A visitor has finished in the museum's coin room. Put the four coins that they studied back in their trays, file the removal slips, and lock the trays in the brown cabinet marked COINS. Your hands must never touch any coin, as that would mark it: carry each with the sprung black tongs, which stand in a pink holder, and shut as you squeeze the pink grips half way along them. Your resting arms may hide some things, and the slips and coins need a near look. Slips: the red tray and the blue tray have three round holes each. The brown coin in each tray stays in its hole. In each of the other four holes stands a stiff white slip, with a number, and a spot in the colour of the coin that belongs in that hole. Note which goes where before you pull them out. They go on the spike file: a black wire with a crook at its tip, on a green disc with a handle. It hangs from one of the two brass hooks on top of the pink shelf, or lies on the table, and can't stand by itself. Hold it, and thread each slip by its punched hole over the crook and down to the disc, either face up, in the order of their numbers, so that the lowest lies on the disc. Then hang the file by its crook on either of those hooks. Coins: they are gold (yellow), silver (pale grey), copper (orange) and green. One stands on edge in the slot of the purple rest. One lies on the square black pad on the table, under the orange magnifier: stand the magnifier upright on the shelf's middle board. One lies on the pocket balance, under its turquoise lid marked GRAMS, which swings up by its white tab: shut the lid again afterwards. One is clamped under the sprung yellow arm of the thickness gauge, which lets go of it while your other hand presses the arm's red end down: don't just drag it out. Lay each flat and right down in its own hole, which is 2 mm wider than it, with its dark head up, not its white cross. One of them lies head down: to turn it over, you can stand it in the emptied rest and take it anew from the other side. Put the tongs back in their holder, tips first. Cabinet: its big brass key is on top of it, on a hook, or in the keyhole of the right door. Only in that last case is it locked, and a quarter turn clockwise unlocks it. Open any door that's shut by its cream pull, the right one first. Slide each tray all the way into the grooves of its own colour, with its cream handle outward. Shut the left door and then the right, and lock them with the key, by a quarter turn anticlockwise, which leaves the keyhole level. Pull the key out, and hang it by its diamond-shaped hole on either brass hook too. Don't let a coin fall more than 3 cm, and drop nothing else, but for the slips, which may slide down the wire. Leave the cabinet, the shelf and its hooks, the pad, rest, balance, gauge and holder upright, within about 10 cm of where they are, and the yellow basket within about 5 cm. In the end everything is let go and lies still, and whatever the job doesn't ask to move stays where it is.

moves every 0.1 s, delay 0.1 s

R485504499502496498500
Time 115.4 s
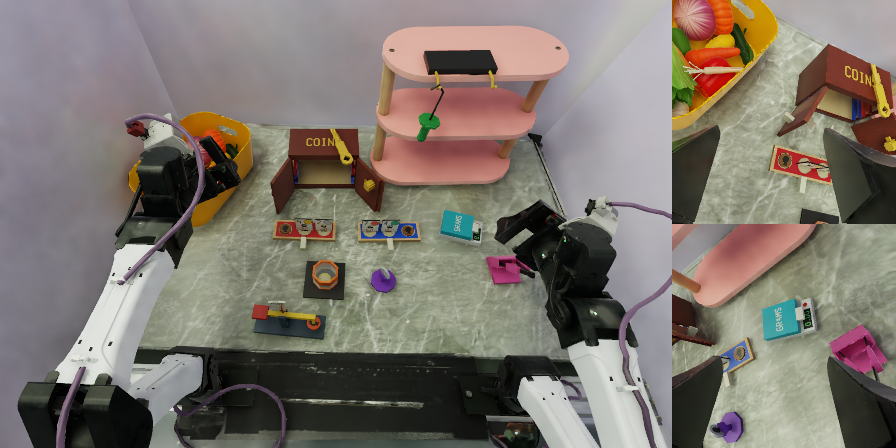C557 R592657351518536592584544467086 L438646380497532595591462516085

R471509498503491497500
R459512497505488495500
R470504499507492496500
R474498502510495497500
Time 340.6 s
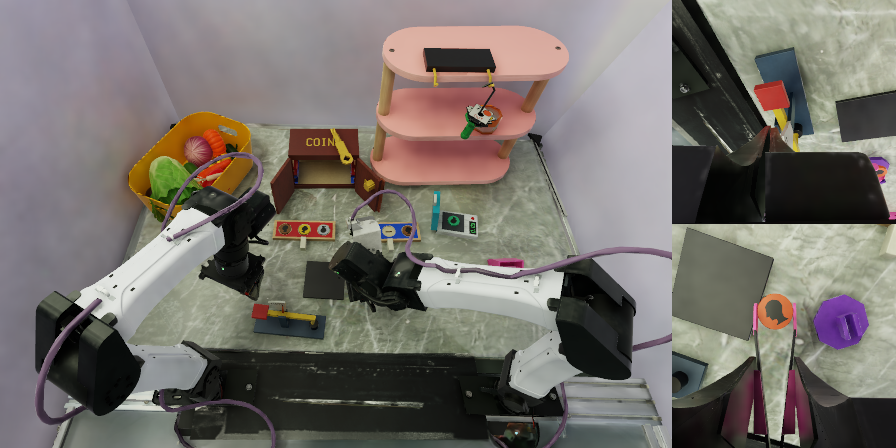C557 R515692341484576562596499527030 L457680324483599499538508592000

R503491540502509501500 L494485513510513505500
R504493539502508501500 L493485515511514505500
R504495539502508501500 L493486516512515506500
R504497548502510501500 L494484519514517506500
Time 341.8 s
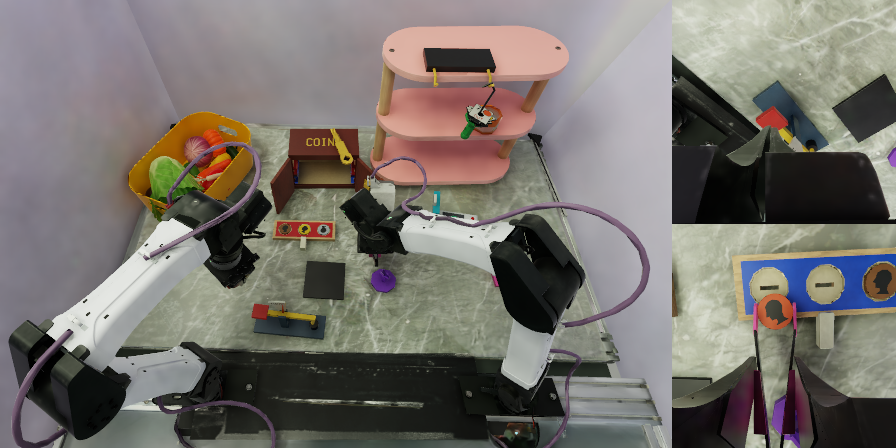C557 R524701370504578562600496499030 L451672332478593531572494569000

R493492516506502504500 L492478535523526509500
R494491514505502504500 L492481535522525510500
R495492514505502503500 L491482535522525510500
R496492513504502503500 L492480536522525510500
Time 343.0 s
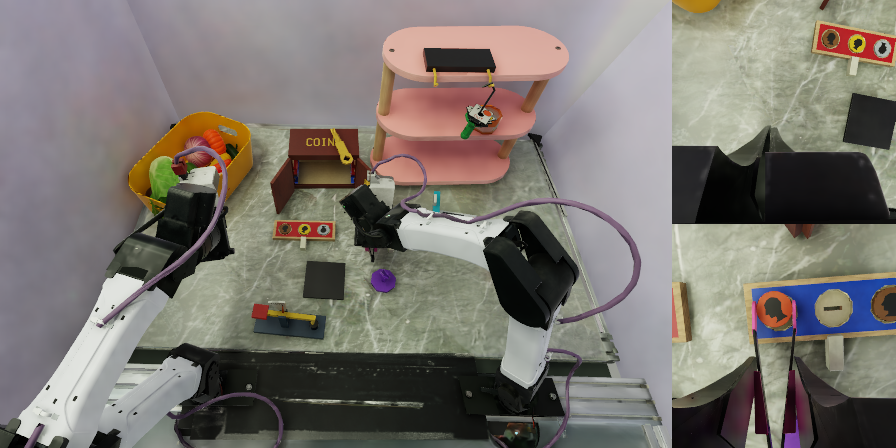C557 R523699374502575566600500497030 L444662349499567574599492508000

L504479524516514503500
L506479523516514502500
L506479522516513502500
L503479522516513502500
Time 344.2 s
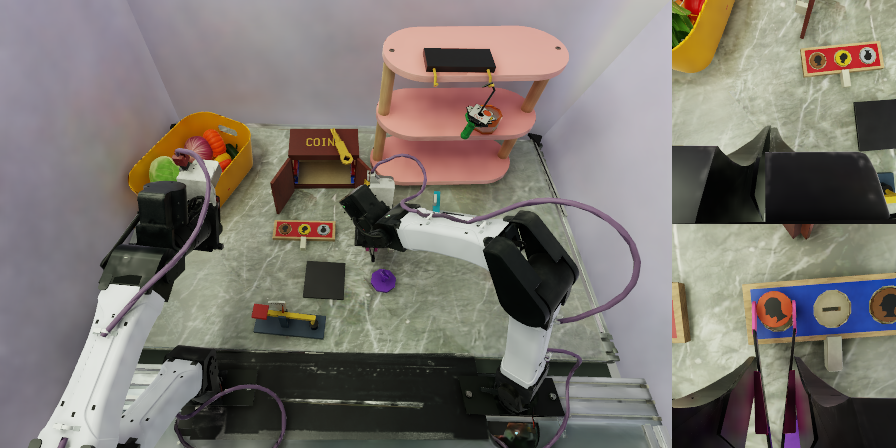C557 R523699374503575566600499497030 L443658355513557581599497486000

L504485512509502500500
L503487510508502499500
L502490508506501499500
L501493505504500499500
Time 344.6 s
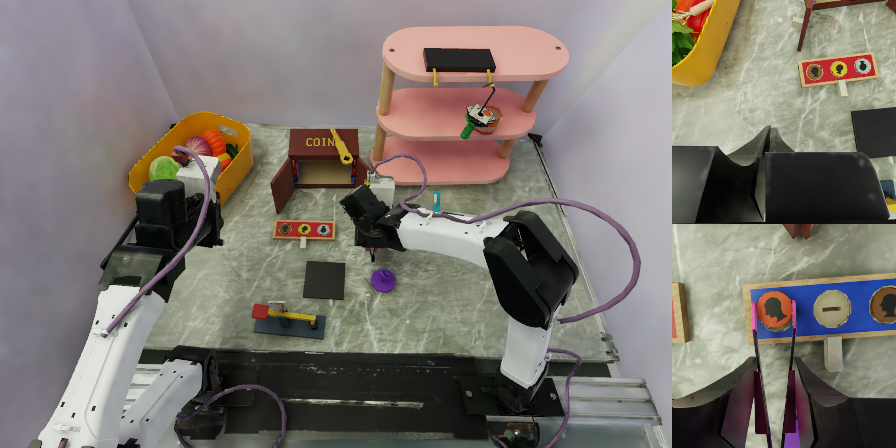C557 R523699374503575566600499497030 L444655357515551585599498483000

L500497503
hold
hold
L500502499
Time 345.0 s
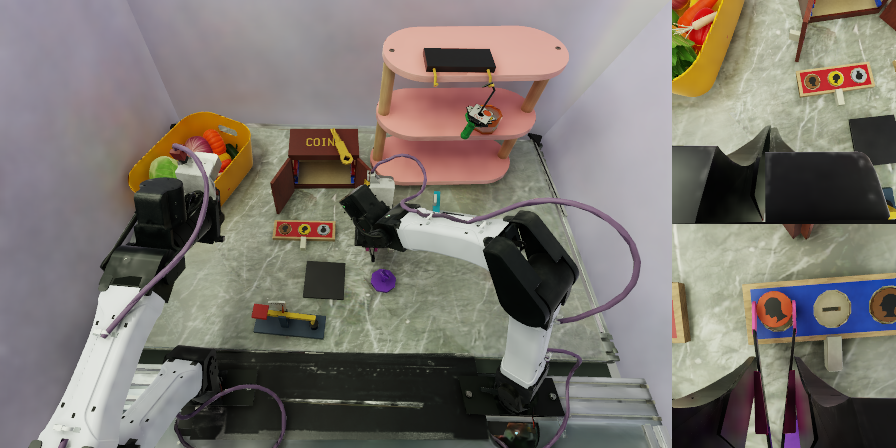C557 R523699374503575566600499497030 L444654358516549586599498483000

L500502499
L500502499
L499502499
L499502499
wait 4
R500502499
R501504498
R502506497
R503509497
R502508497
R503508497
R503509497
R503508497
R503509497
R503509497
R503508497
R502505499
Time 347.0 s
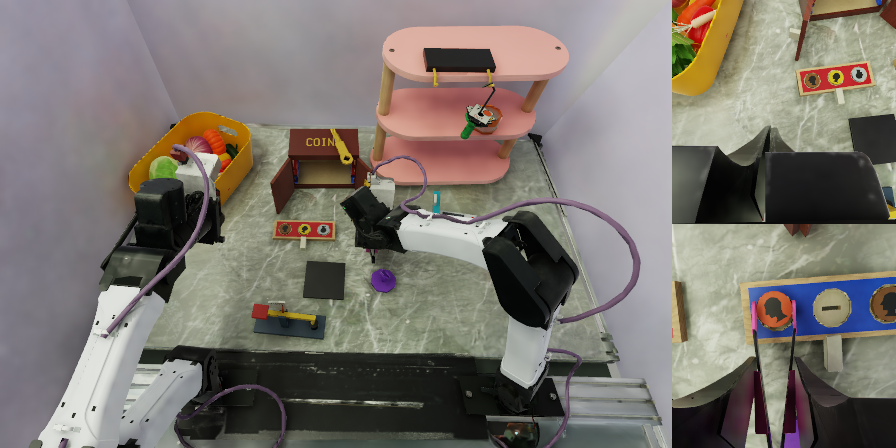C557 R523701374503575566600499497030 L444655358516549585599498483000

hold
hold
hold
hold
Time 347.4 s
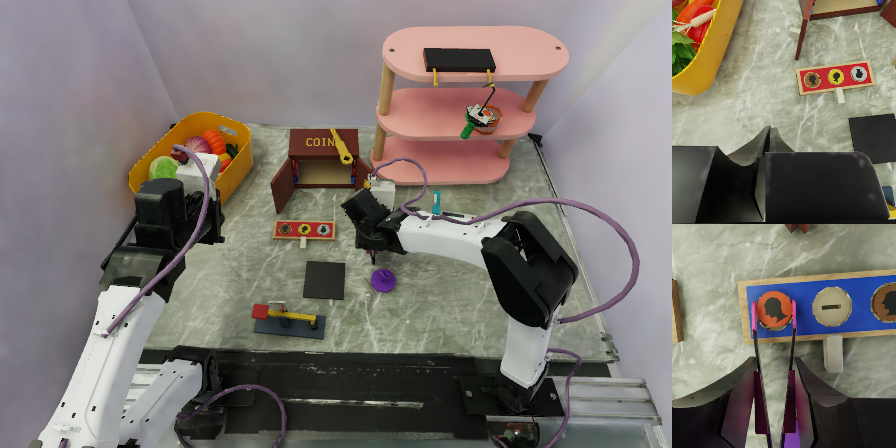C557 R523701374503575566600499497030 L444655358516550585599498483000

hold
R501501498
R501502497
R501502497
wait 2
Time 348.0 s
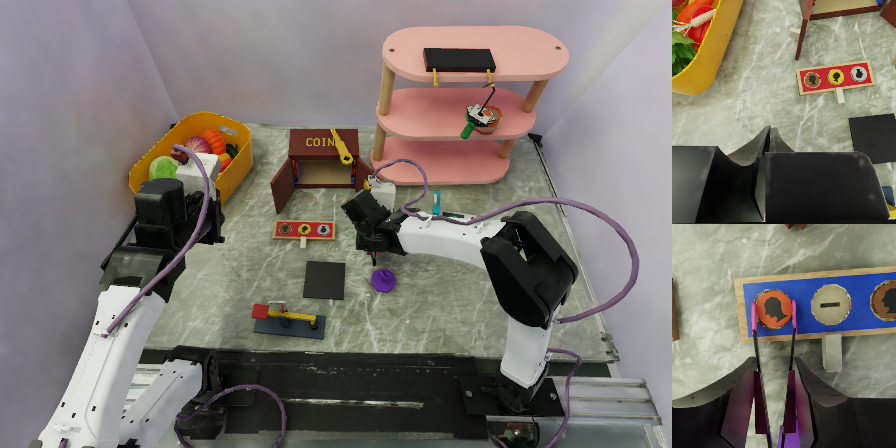C557 R524702373503575566600499497030 L444655358516550585599498483000

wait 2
R499498500
R498498499
R498498499
R498498499
R498498499
R498498499
R499498499
R499498500
hold
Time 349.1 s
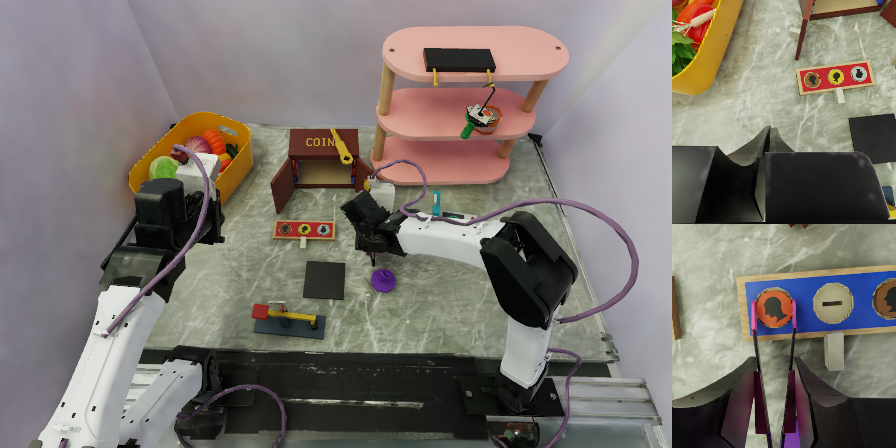C557 R524702373503575566600499496030 L444655358516550585599498483000

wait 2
R500498501
R499498501
R499498501
R499498501
R499498501
R498497502
R498497503
R498498503
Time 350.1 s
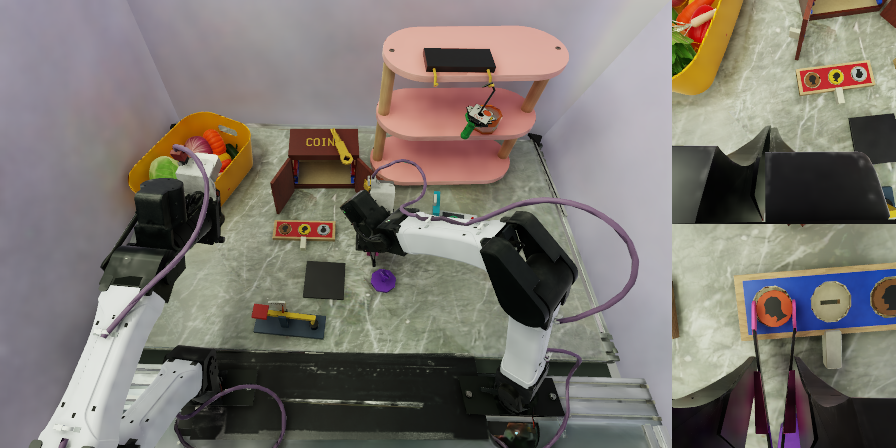C557 R523702373503575566600499496030 L444655358516550585599498483000

R499500502
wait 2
R500502501
R500503500
R500503500
R500503500
R500503500
R500503500
R500503500
R500502500
hold
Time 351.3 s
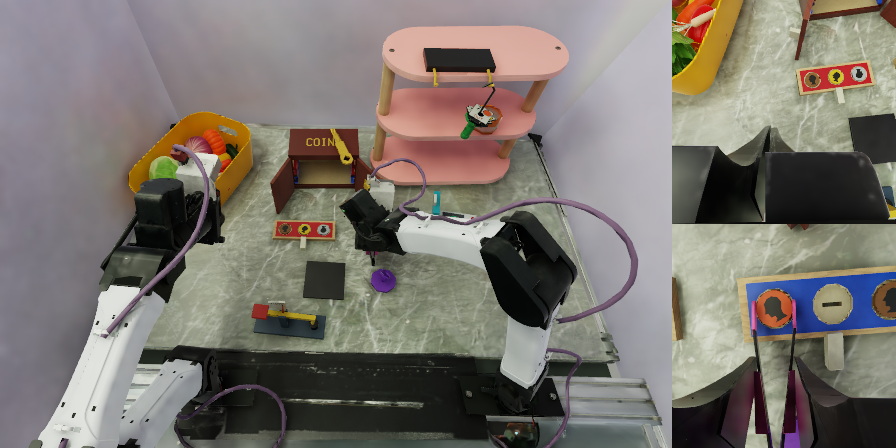C557 R523702373503575566600499496030 L444655358516550585599498483000

hold
R501502499
R501502499
R502502499
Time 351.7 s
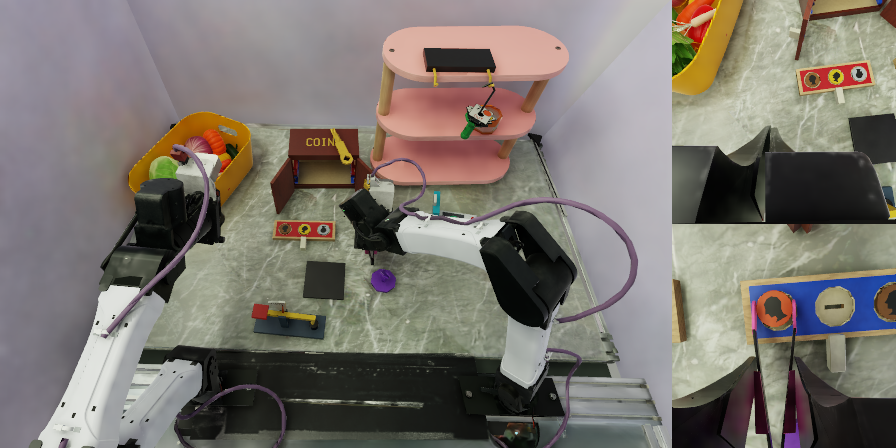C557 R523701374503575566600500496030 L444655358516550585599498483000

R502503498
R502502498
R502502499
hold
hold
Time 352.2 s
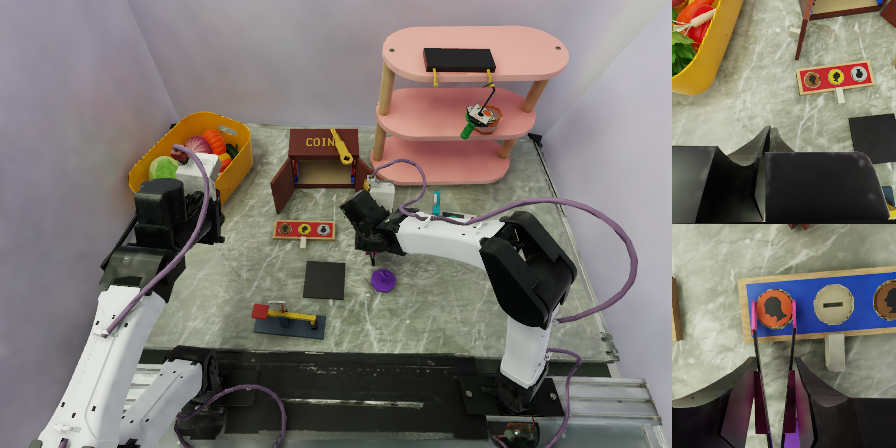C557 R523702373503575566600499496030 L444655358516550585599498483000

hold
R500500500499500500505
R500500500499500500505
hold
hold
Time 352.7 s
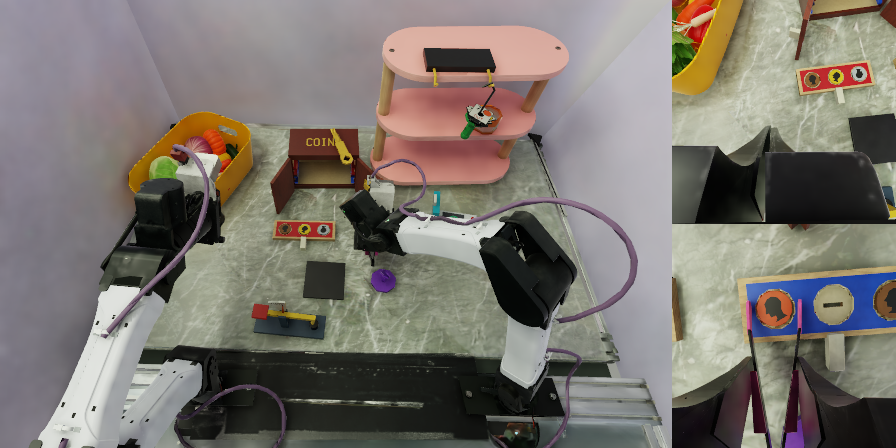C557 R523702373503575566600499496036 L444655358516550585599498483000

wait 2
R499498499
R499496499
R499496499
R498496500
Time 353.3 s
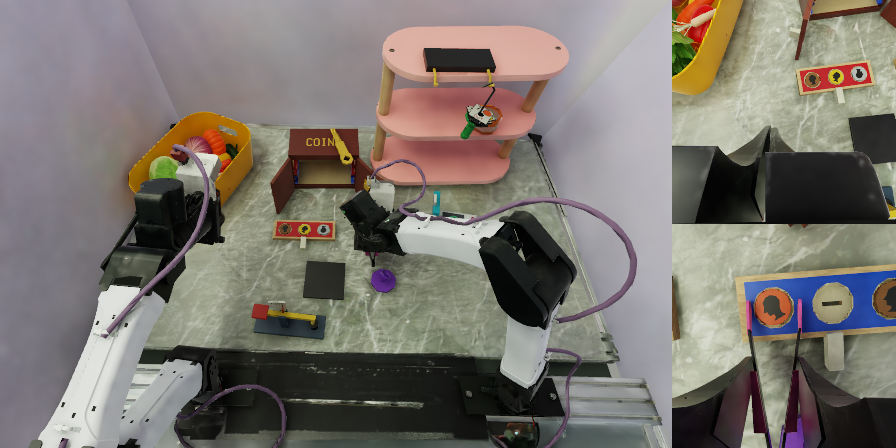C557 R524702373504576565600498496036 L444655358516550585599498483000

R498495501
R497495502
R497495502
R497495502
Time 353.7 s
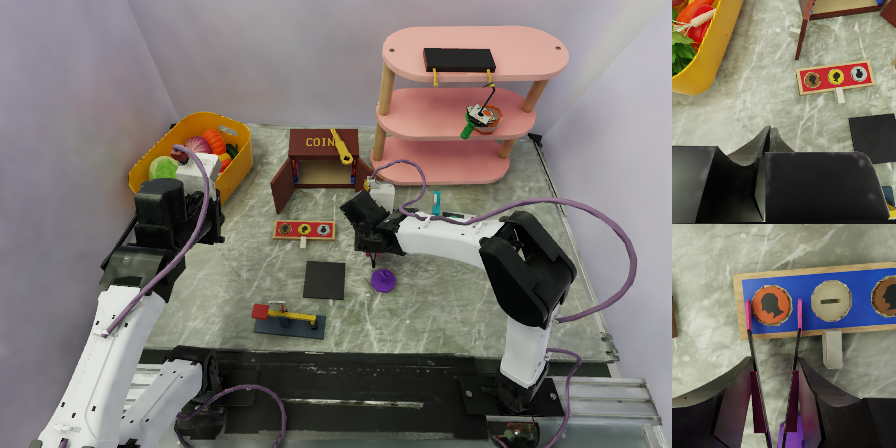C557 R523702373504576565600498497036 L444655358516550585599498483000

R498496501
R499498501
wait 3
R500487493
R500476485
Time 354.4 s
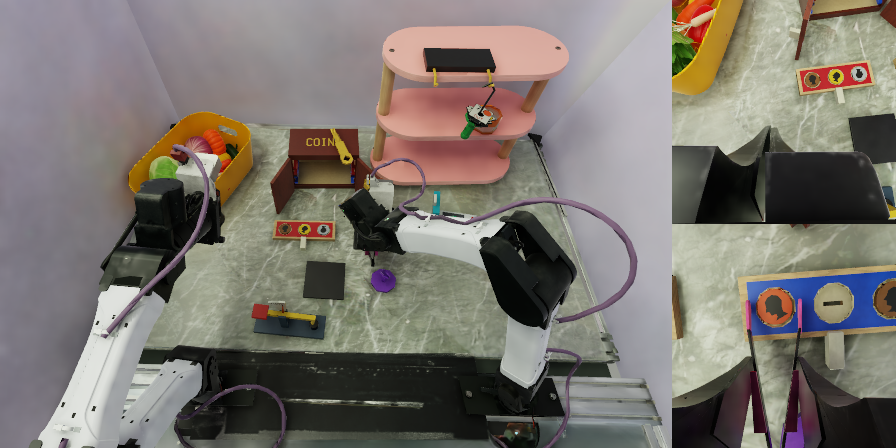C557 R523702373503576565600498497036 L444655358516550585599498483000

R501475477
R500475474
R500479475503501502500
R506489478
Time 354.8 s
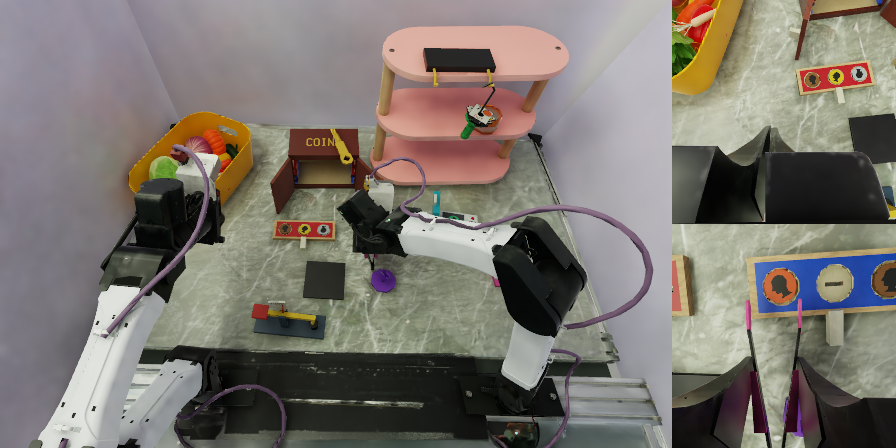C557 R521695367500576565600501499036 L444655358516550585599498483000

R511499480501503497500
R514503482500503496500
R513502484501503496500
R513500485501502497500
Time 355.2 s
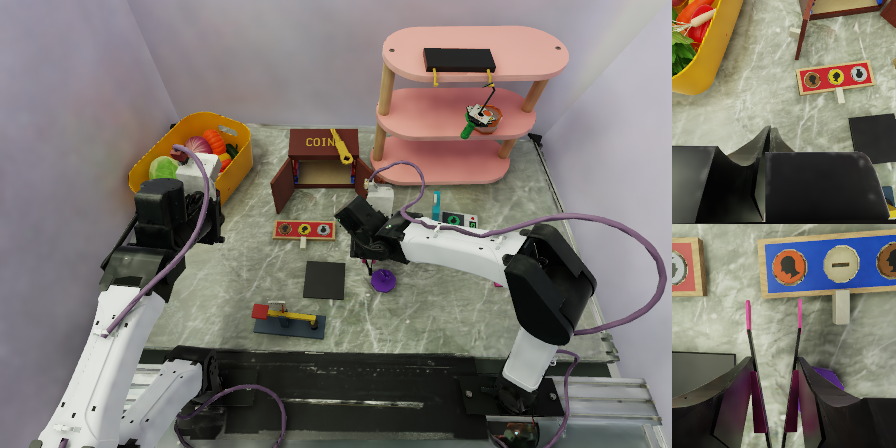C557 R520695363500576564600501498036 L444655358516550585599498483000

R512498486502502497500
R512497486502502498500
R511499489502502497500
R512500491502502497500
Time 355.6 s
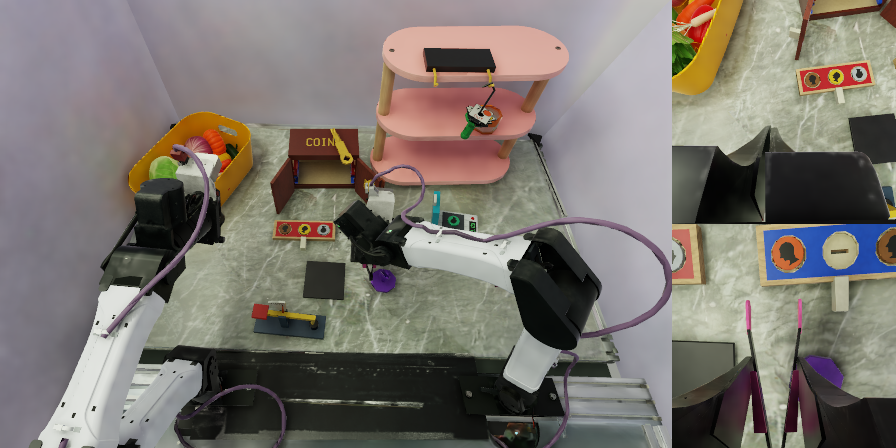C557 R520694360500576565600502498036 L444655358516550585599498483000

R512501495502502497500
R512501495502502497500
R511501496502502497500
R511500496502502497500
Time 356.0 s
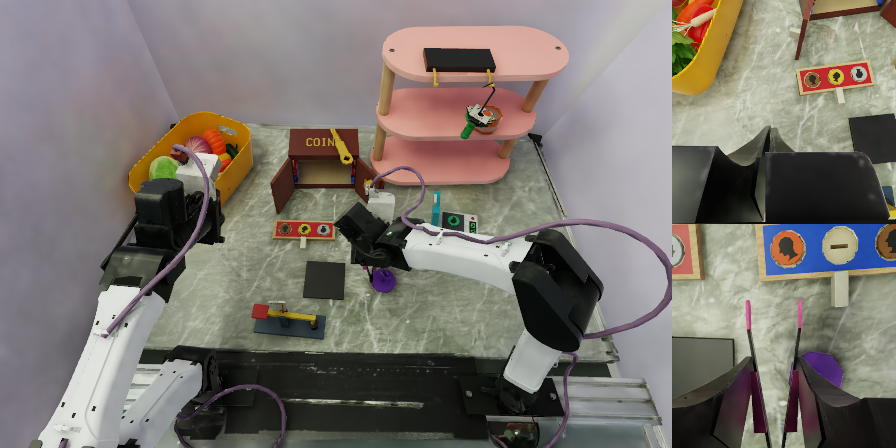C557 R521694359501576565600501498036 L444655358516550585599498483000

R509500497502501498500
R506499498
R503500500
hold
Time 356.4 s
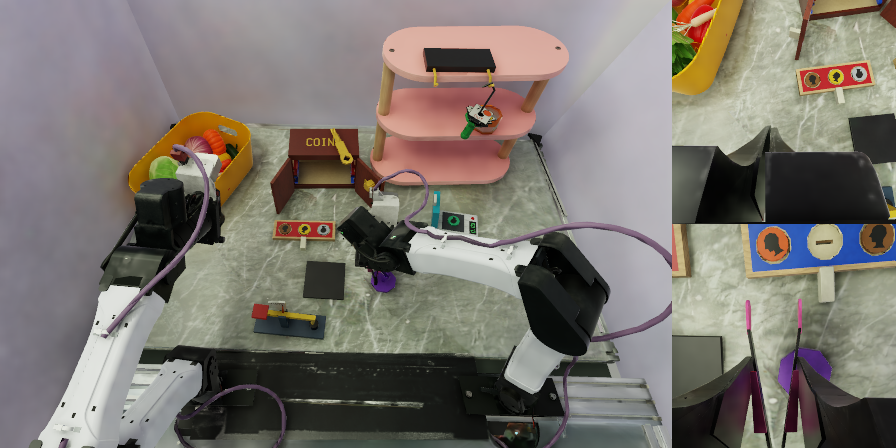C557 R524694358503575566600499496036 L444655358516550585599498483000

hold
R498501500
R498501500
R498501500
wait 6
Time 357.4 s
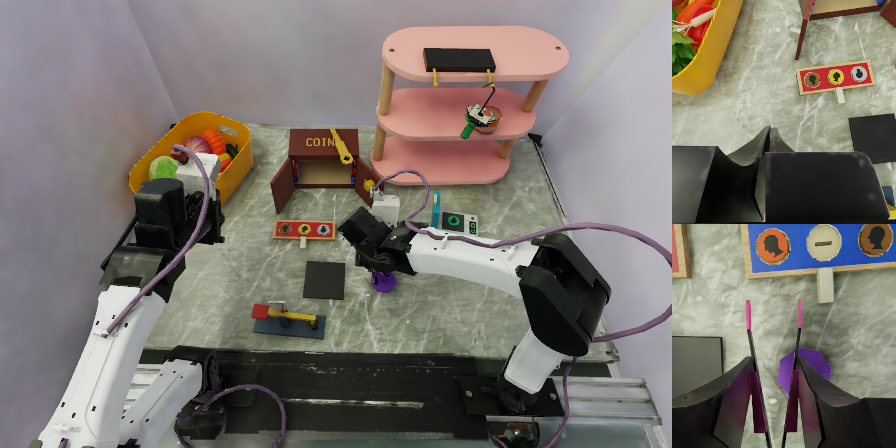C557 R523693358503575566600499496036 L444655358516550585599498483000

hold
hold
R513495495
R525489490498500499500
R534483486
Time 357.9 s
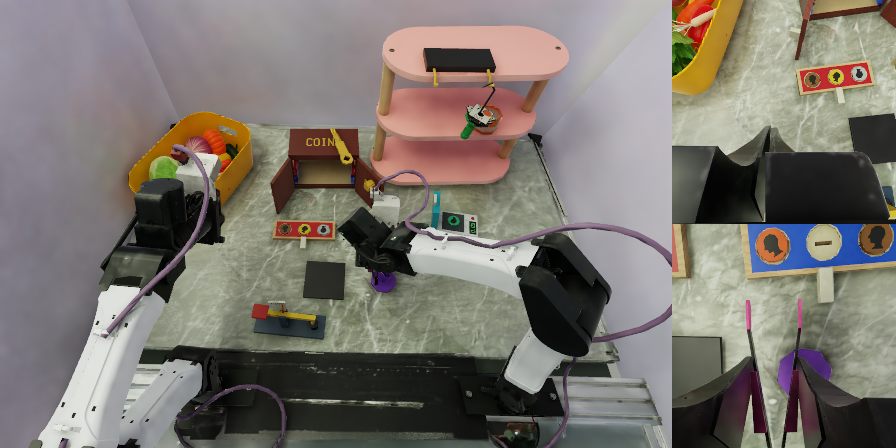C557 R525694357504575566600498497036 L444655358516550585599498483000

R539476489
R546478493
R548486494495499498500
R549492498494498497500
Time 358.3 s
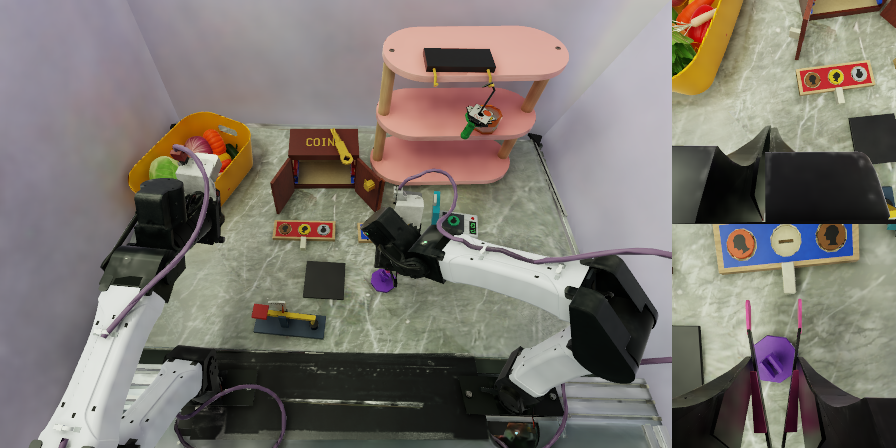C557 R537686355503573568600501494036 L444655358516550585599498483000

R547495502493496497500
R546498503493495497500
R545498506493495497500
R542499508494494497500
